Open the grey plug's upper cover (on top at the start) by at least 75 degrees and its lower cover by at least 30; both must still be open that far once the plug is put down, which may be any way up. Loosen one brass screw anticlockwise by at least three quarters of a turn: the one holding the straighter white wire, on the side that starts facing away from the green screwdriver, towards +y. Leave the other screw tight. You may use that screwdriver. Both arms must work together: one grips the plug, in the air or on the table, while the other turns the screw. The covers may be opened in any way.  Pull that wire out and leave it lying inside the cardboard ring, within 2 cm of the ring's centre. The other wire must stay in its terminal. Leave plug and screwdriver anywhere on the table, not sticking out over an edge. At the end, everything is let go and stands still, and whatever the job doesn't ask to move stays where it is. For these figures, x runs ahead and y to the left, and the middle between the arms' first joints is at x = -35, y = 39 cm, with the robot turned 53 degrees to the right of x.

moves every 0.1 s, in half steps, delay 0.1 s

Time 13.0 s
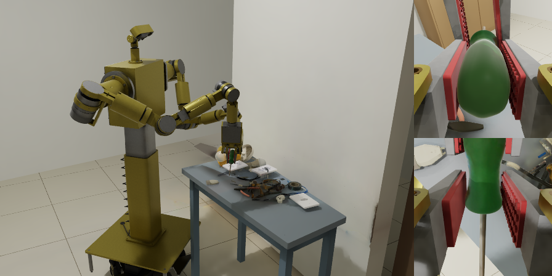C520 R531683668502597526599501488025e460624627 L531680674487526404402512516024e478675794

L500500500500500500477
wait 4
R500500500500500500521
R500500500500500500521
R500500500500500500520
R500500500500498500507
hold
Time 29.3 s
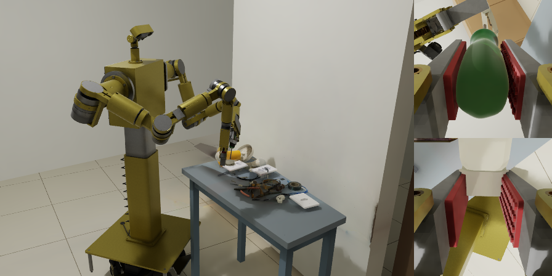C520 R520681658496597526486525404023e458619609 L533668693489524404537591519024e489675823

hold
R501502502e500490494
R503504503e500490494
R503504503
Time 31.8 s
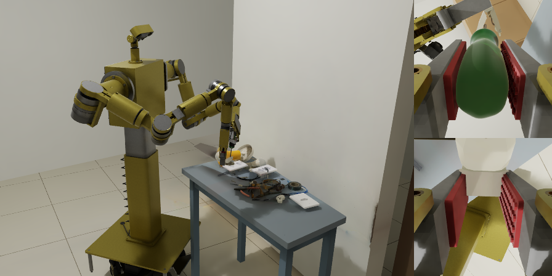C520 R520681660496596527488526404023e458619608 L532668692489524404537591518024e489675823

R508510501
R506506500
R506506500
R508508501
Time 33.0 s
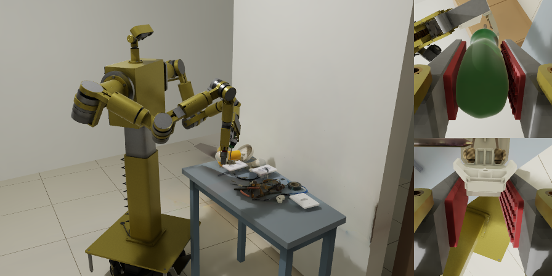C520 R521680659496596526488526404023e458617608 L532668692489524404537591518024e489675823

hold
R496496495
R492492491
R496482490
R501472492
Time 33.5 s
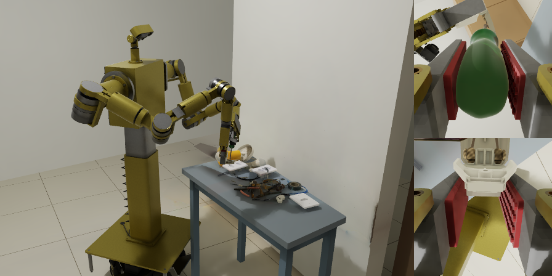C520 R520678658496596526488526404023e458617607 L532667692489524404537591518024e489675823

R502468490
R502468490
R501486489
R498504489
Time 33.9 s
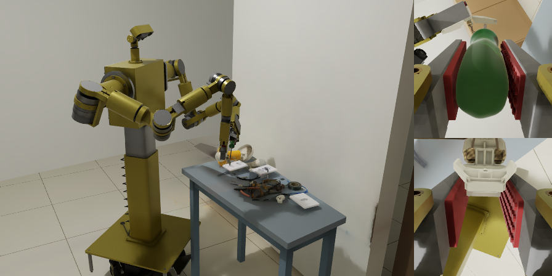C520 R520672656496596526488526404023e458613607 L532667692489524404537591518024e489675823

R496508490
R500510494
R503512497
R503512500
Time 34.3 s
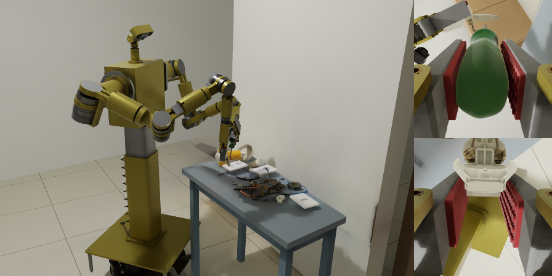C520 R520674655496596527488526404023e458614605 L532667692489524404537591518024e489675823

R503510500
R503508500e499494496
R502508499e499494496
R502506496
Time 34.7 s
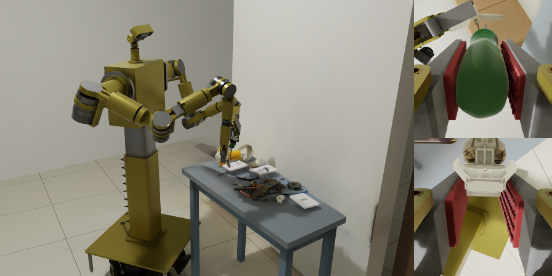C520 R520676655496596527488526404023e458614605 L532667692489524404537591518024e489675823

R503506500
R503506500
R501506502
R501504502
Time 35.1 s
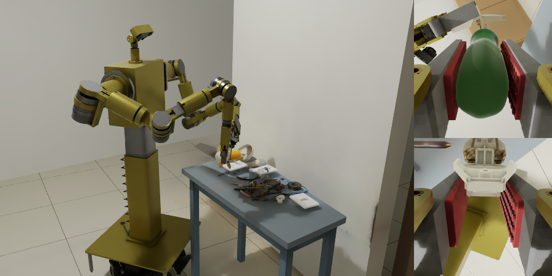C520 R521677654496596527487526404023e458614605 L532667692489524404537591518024e489675823

R500504500
R502506499
R503506500
R501504502
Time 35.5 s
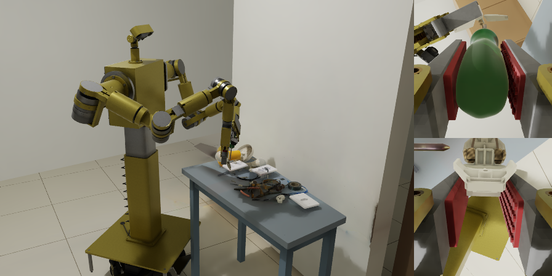C520 R521678655496596527487526404023e458614605 L532667692489524404537591518024e489675823

R500502503
R500500503
R501498504
R501498504
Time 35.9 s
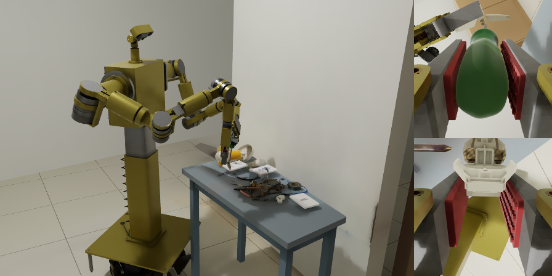C520 R521678655496596527488526404023e458614606 L532667692489524404537591518024e489675823

R501500504
hold
hold
hold
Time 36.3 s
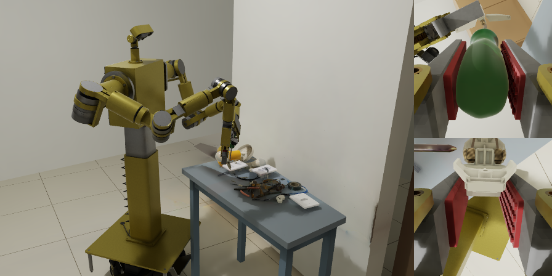C520 R521678656496596527488526404023e458614607 L532667692489524404537591518024e489675823

hold
R501500502
R503500503
R503502503
R503502503
R503500503
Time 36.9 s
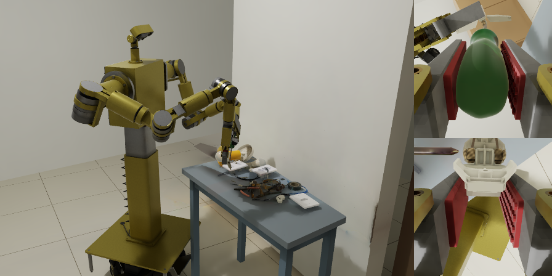C520 R522678656496596527487526404023e458614607 L532667692489524404537591518024e489675823

R503500503
R501500504
R501498504
R502498506
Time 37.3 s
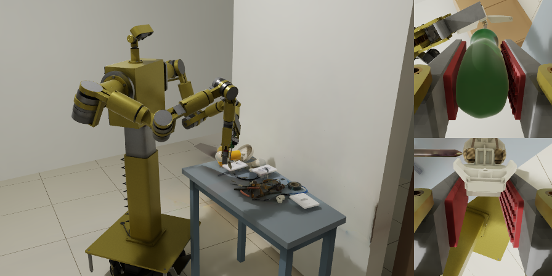C520 R522678657496596527487526404023e459614608 L532667692489524404537591518024e489675823

R500500500
R500500500
hold
hold
hold
R500502500
hold
hold
hold
hold
R500502500
R498502501
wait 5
R499500498
hold
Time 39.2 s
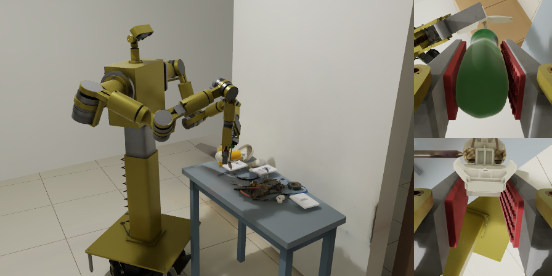C520 R522678657496596526487526404023e459614608 L533668692489524404537591518024e489675823

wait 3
R501500502
R501498504
R500498506
R501500504
R501498504
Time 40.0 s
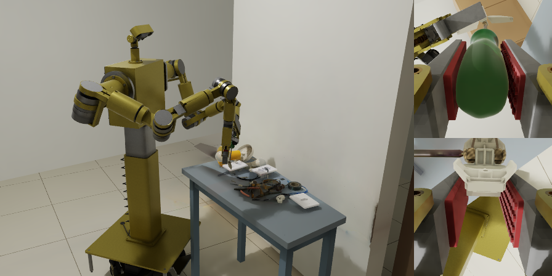C520 R522678658496596527487526404023e459614608 L532668692489524404537591518024e489675823

R501498504
R500500500
R500500500
hold
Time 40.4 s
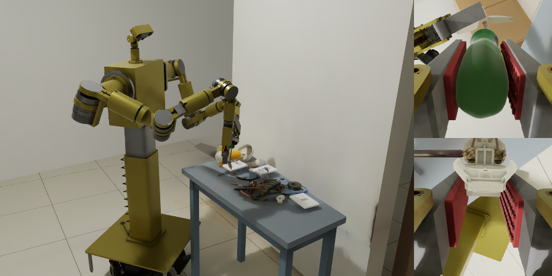C520 R522678658496596526487525404023e459614609 L533668692489524404537591519024e489675823

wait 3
L500500500507488544490
L500500500513474590490
L500500497514472597490
L500500497514472597490
